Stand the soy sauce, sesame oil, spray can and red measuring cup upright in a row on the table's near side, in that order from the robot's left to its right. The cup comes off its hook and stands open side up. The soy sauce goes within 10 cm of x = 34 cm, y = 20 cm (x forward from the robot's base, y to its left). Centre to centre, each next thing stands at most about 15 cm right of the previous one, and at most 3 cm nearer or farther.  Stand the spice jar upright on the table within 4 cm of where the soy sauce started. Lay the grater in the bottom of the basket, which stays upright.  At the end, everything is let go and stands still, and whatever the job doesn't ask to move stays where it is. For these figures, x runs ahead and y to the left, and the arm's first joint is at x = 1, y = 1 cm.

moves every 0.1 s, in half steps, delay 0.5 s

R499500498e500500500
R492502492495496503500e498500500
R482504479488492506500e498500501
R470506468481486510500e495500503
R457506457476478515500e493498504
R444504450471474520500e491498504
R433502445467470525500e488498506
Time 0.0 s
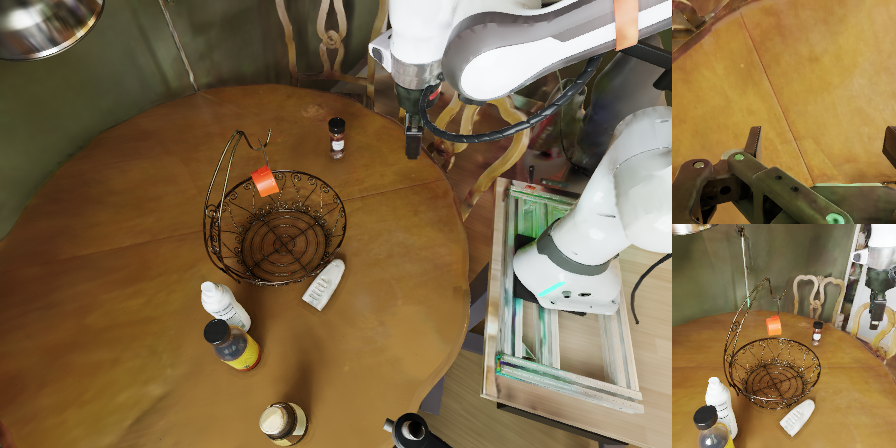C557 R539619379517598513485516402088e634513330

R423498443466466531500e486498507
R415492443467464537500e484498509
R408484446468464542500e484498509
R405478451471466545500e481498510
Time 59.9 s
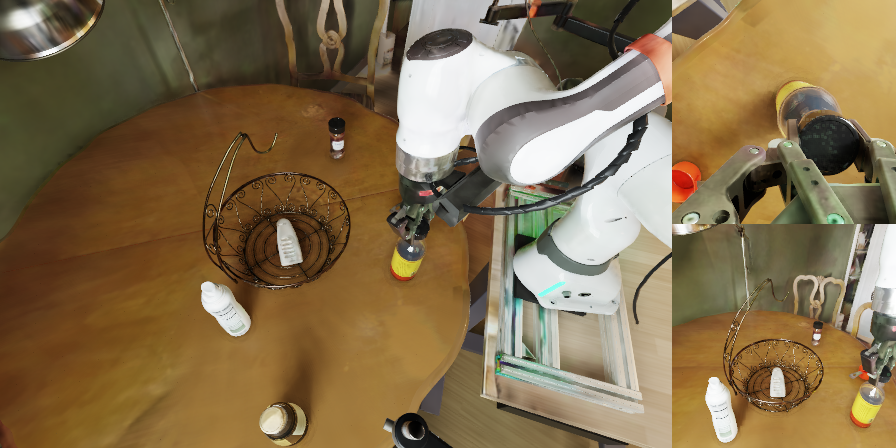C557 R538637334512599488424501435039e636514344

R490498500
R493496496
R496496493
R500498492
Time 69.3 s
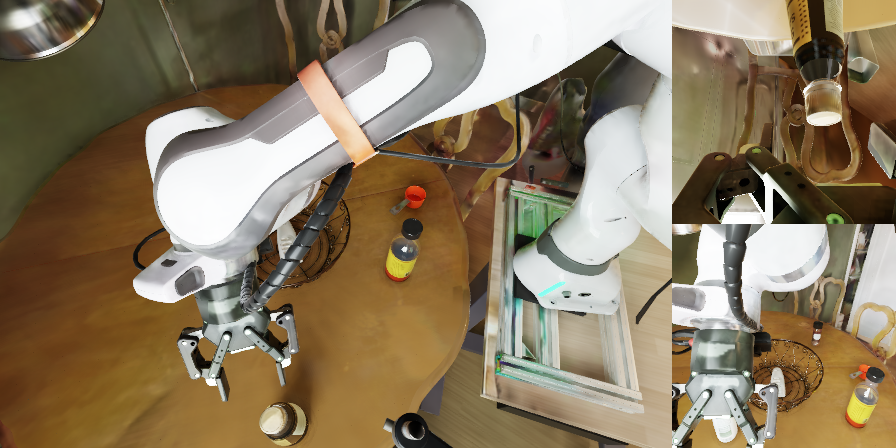C557 R473623264516574434597500523072e572529327

R511534478
R509532479
R508530481
R508528483
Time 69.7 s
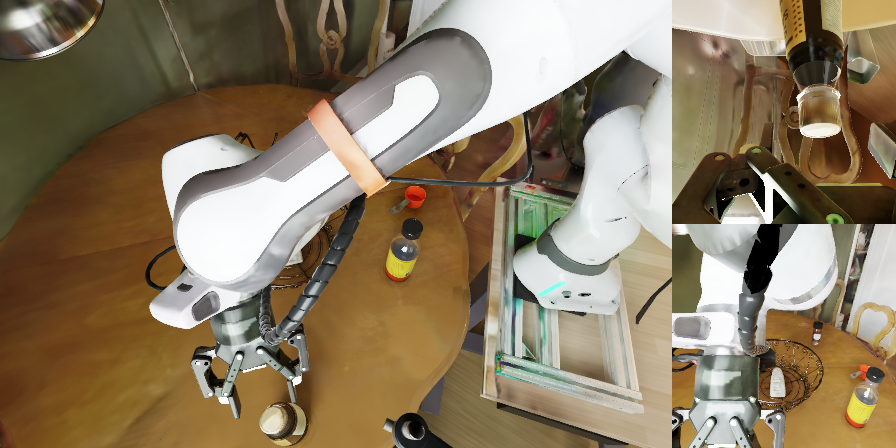C557 R476628259516574435597500524072e572529325

R508526483
R506526483
R506524485
R505520489
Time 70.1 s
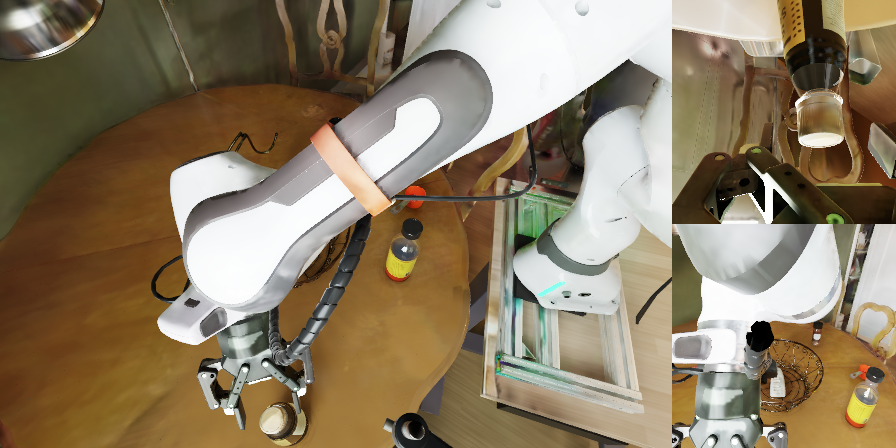C557 R478631256516574435597500523072e572529324

R504516493
R503512497
R503510497
R505510497502500500460
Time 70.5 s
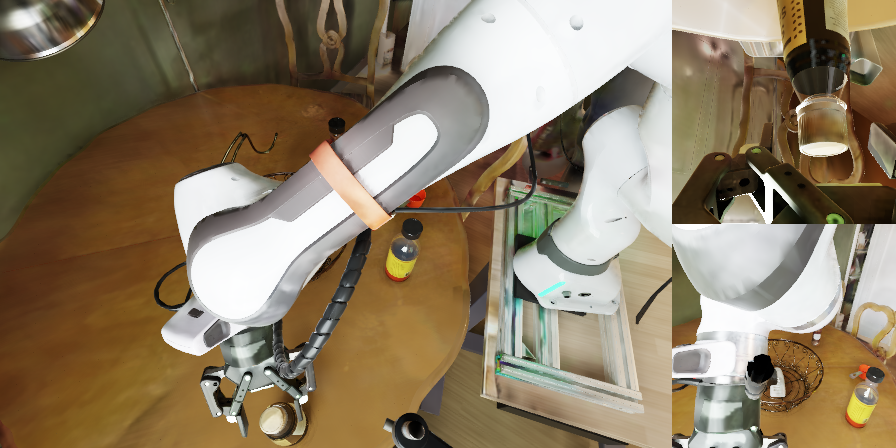C557 R478633254516574434597500523072e571530324

R505508497500500500460
R502504499500500500460
R500500500500500500460
R500498502500500500460
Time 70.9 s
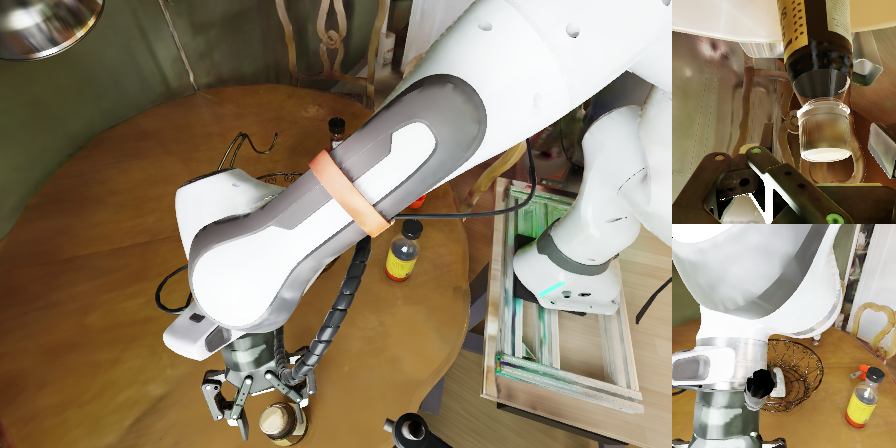C557 R478635254516574435597500523072e571530323

R500498502500500500460
R500498502500498500466
R500498502500498500466
R500498502500498500466
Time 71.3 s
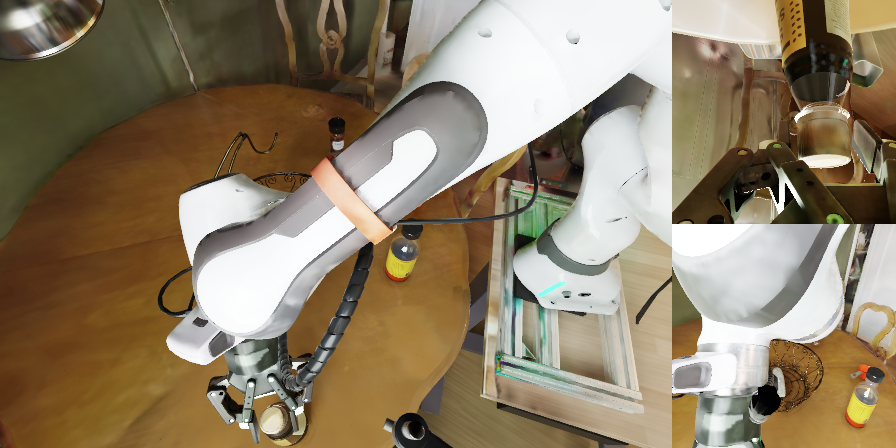C557 R479636253516574435597500523046e571530323

hold
hold
hold
hold
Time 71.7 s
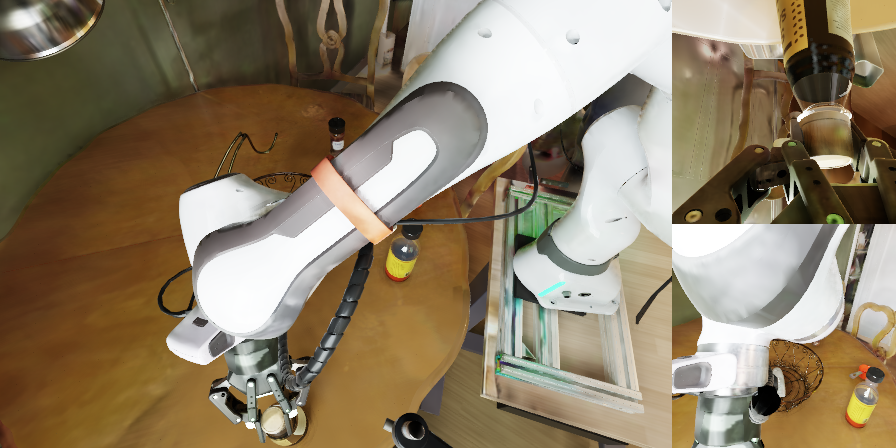C557 R479636253516574435597500523034e571530323

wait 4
R500476502
R500454502
R516418518500508500490
R533384534500516500490
R557370556500524498490
R582366572499530498490
R595390578499534496490
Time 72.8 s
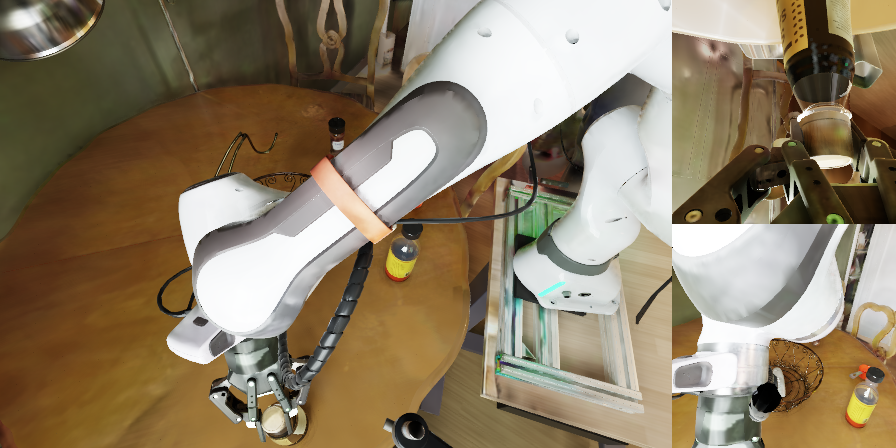C557 R479636254516574435597500524034e571530323

R599416578497534495490
R598444574497536495490
R590464572499536498490
R584478571498536500490
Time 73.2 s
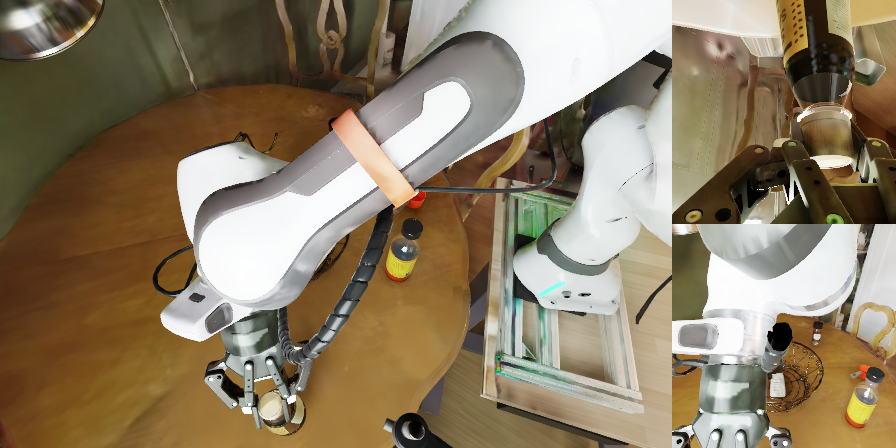C557 R480626258512575435598501520034e577526325

R582482572500536502490
R580486572498534501490
R580488572498534501490
R578490572498532501490
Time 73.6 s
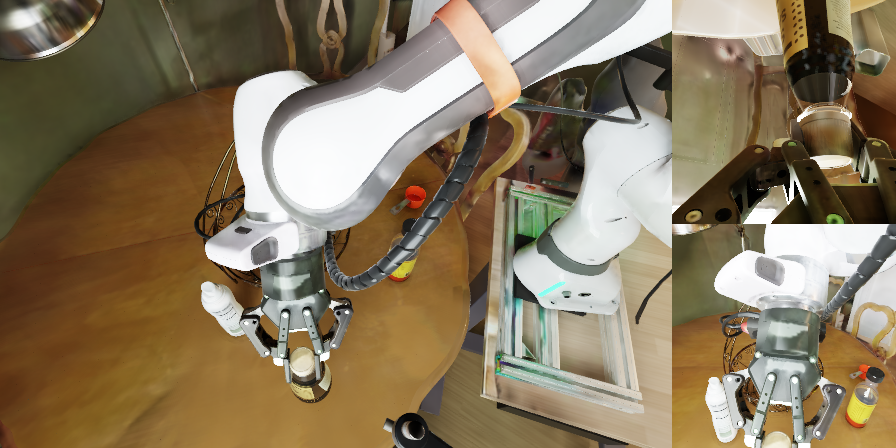C557 R490616270506575434600500509034e594517330

R575492573500530502490
R573496573499530504490
R571498572499530504490
R571500572499532504490
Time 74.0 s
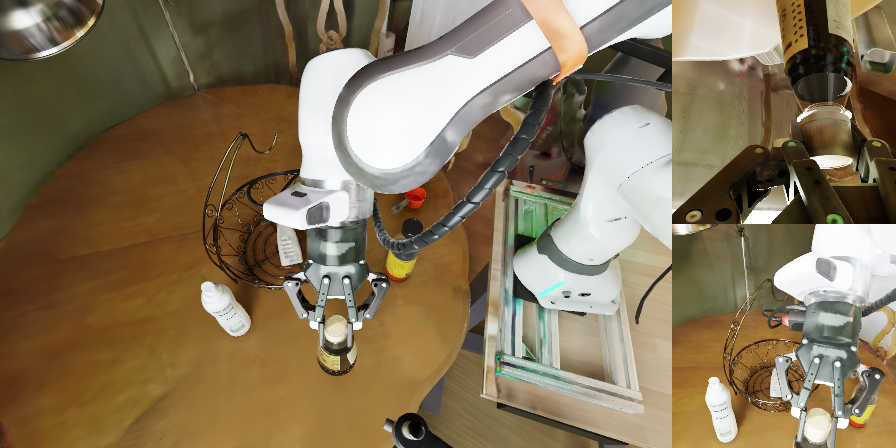C557 R501616280499575434600499497034e608513334

R570504572499532506490
R566512569499536506490
R561516564499538506490
R547510546499532506490
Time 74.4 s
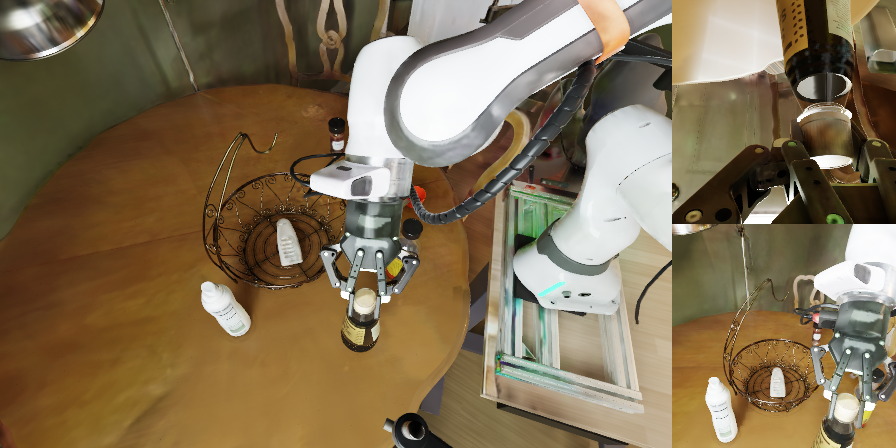C557 R511619291493575434599498487034e620512336

R533516534499528506490
R523518526499526506490
R515522524499524506490
R510520521499520506490
